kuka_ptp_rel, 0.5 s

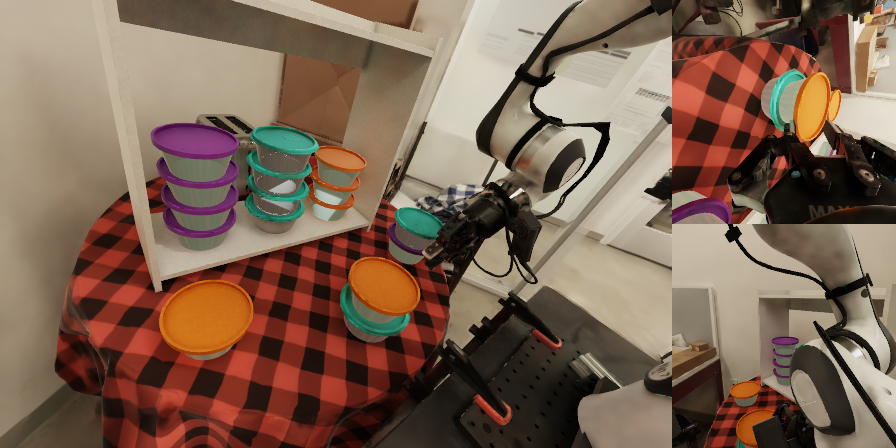R joints -9 30 -25 -139 65 114 -81, 351 -68 162, 10 77 -63, 10 62 78, 43. Camera 178 415 494, 57 -61 -56, -59 -77 24

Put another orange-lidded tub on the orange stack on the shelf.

PTP_REL {A1 -0.12, A2 2.67, A3 3.08, A4 0.42, A5 3.75, A6 1.92, A7 -1.55}
GRIP(44.0)
